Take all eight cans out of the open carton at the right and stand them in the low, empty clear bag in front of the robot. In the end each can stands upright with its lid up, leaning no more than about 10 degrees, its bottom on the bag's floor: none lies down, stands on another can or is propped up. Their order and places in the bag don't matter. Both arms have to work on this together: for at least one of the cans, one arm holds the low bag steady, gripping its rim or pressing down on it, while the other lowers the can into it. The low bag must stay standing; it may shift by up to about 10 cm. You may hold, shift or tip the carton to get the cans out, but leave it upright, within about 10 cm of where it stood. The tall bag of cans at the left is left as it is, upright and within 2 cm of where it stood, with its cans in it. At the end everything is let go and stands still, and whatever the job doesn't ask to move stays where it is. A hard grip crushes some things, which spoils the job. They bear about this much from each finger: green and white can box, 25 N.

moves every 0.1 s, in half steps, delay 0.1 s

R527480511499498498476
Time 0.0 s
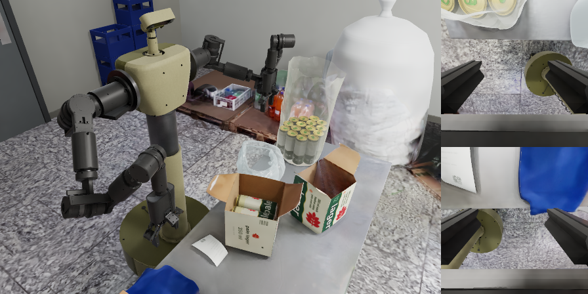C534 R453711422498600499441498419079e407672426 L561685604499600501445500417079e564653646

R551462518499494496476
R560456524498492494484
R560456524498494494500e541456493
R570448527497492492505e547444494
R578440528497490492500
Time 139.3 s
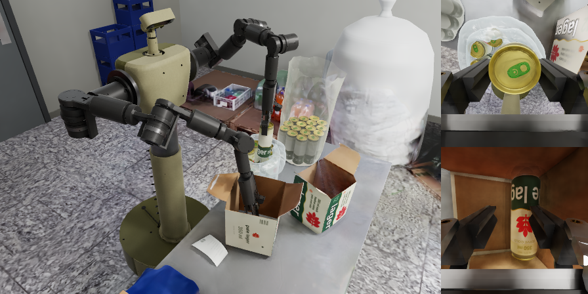C534 R533727446520593468471474408044e456611463 L547666521501600500471501404055e524579587

R500506500
R500504500
R500504500
R499504498
R499506498
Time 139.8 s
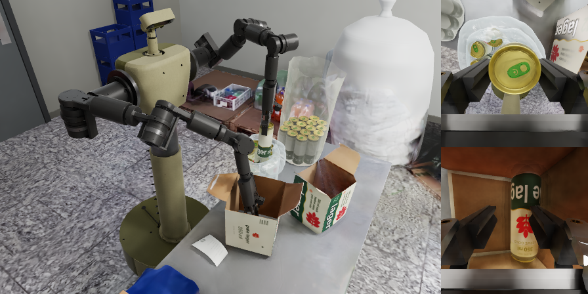C534 R533728445520592467471474408044e456612463 L547666521501600500471501404055e524579587

R500504500
R500504500
R500504500
R500506500
hold
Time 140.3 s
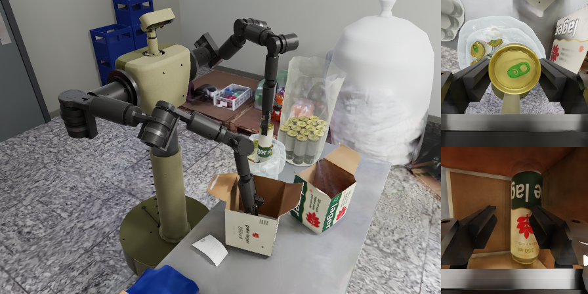C534 R533729445519593468471474408044e456612462 L547666521501600500471501404055e524579587

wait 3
R501500497
R499500496
R498500497
R498502494
R498502494
R498502494
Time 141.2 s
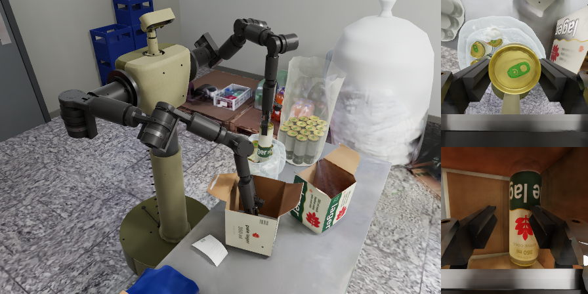C534 R533730444520592467470474408044e456613462 L547666521501600500471501404055e524579587

R499500496
R499500496
R499502496
R498502494
R498500497
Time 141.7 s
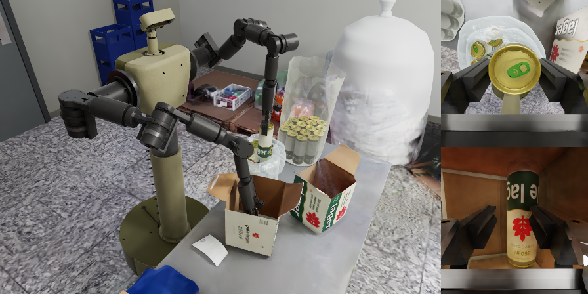C534 R532730443520592467470474408044e456613461 L547666521501600500471501404055e524579587

R499502498
R500504500
R499506498
R500502500
R502502499
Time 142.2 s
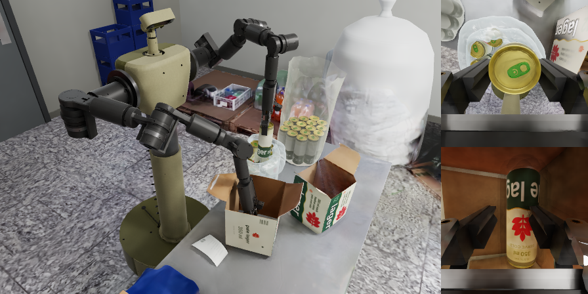C534 R532731443520593468471474408044e456613461 L547666521501600500471501404055e524579587

R500504500e500510493
R500506500
hold
R498504501
R500502500
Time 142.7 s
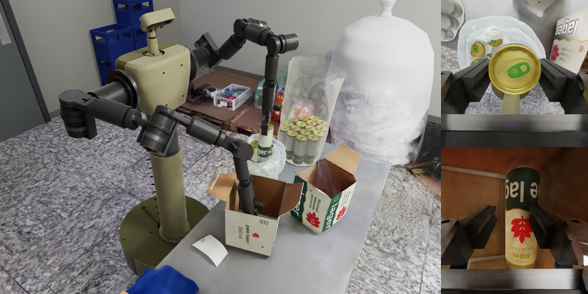C534 R532732442520592467471473408044e456615460 L547666521501600500471501404055e524579587

R500504500
hold
R500500500
R500500500
R498500501
R498496501
hold
R500502500
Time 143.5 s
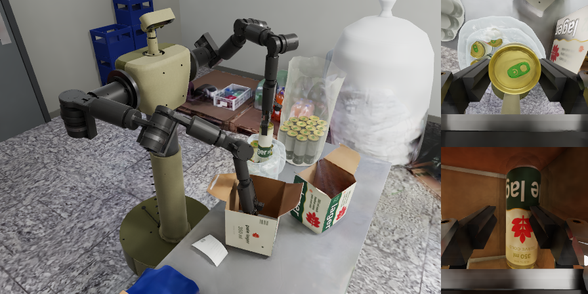C534 R532732443520592467471473408044e456615460 L547666521501600500471501404055e524579587

R502506499
R504502509509500499500
R505498521515500497500
R506496523515502494500
R507498524518500495500
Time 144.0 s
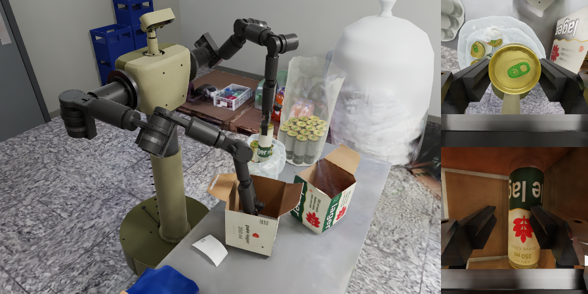C534 R533732445522594475470482406045e455614456 L547666521501600500471501404055e524579587

R506498520518500495500
R505498521515502494500
R505496521515502494500
R506496523517500496500
R505498521517500496500
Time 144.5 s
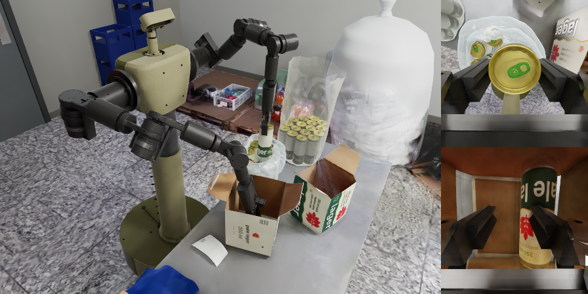C534 R536731452527596490470499405045e451614448 L547666521501600500471501404055e524579587

R505498521518500495500
R505500518517500496500
R504500517514502495500
R498472501508502497518
R493444483503500501518
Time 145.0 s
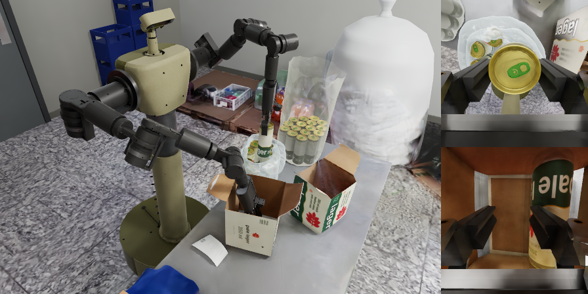C534 R535730456530596503470512405049e448614442 L547666521501600500471501404055e524579587

R494434477500500500514
R495434475
R498462487
R501490497
hold
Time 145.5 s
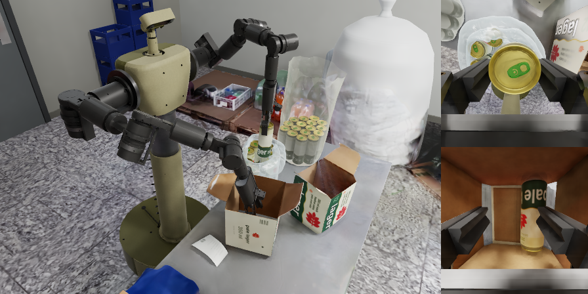C534 R535717451531595502469512406062e445607440 L547666521501600500471501404055e524579587

hold
R495510493491500504500 L500510500
R491518487481500508500 L500522500
R492518489481498508500 L499526498
R492520489482500510500 L499526498
R491520487482500510500 L500526500
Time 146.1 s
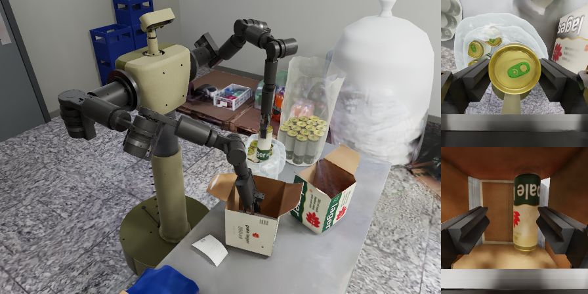C534 R533721449525596491469500405062e448607445 L547671521501600501471501404055e525579587

R493516490483498507500 L500524500e516506506
R493518490483500507500 L500524500e518510505
R494518492484500509500 L502528499
R494520492482500510500 L501528497
R494520492484500509500 L501526497
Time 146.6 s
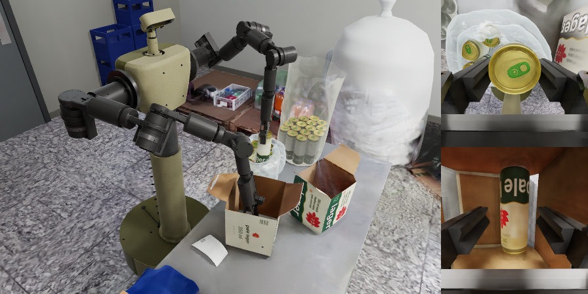C534 R531726445516595474469479407062e454611456 L547678521500600501471501404055e528582587

R496520498491498504500 L502526496
R497522499 L502526496
R499524498 L502526496
R499524498 L502526496
R498524501 L502528496e514518500
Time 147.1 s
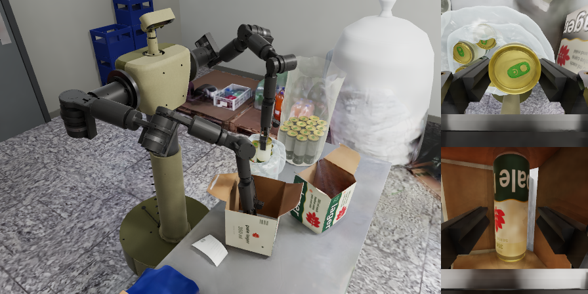C534 R530732444515594470470475408062e457617461 L547685520500600501471501404055e529585586

R500522500 L502526496e514518500
R501520502 L502526496
R501518504 L503526493
R500518507 L501528494
R502518506 L502526496
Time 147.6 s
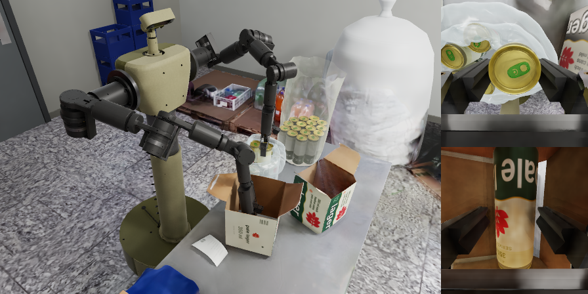C534 R530737444515594470470475408062e457621462 L548693519500600501471501404055e531590585

R502512503 L502526496
R499504503 L502526496
R498502501 L502526496
R502502499500500500478 L501526494e513524498
R501500502502500499478 L503526493e513526498
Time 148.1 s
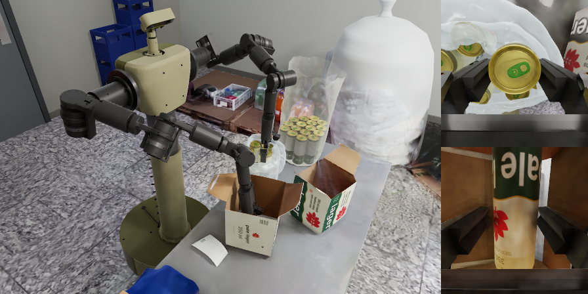C534 R531739444515594469470474408057e457622463 L549699517501600501471501404055e532594583

R499500503502500499485 L502528496
R500500500500500500486 L502528496
R500500500500500500486 L501528494
R500500500500500500486 L503528493
L502518496
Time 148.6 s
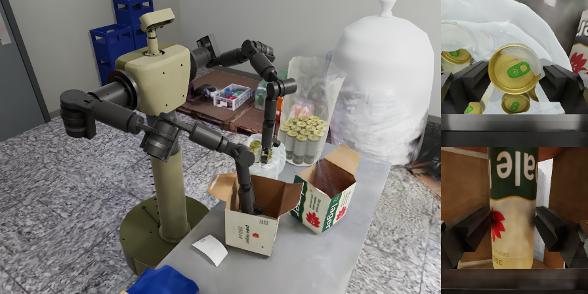C534 R531739445515594470471475408055e457622463 L549706517500600501471501404055e533600582

R501492502 L502518496
R503484501 L504524492
R503482501 L503524491
R504480499 L500520493
R504480499 L502518496e508522502
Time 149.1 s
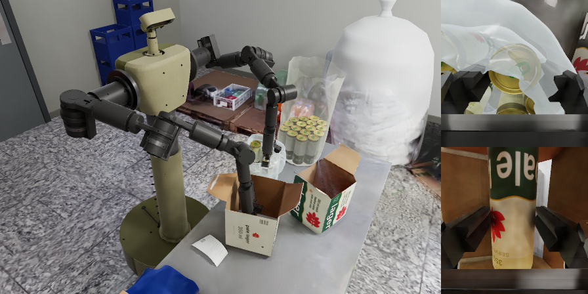C534 R531736446515594470470475408055e457620462 L551712515501600501471501404055e533605580

R503478501 L501510497e509516503
R500474500503500501490 L500504500
R501472502e494484480 L500500500498502501514
R502472499502500499490 L500500500498502501509
R502472499503500498490 L500500500500500500507
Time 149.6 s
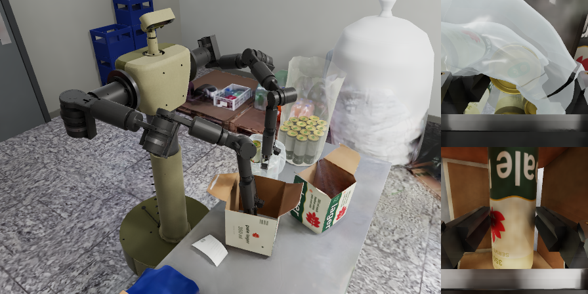C534 R531730446515595471471477407055e456616460 L550714514500600500470500405059e534608580

R502474499
R503438498506500498490 L500470500
R502404499508500497490 L500438500
R503390498509502496490 L499428498
R503392498509500496490 L497430499
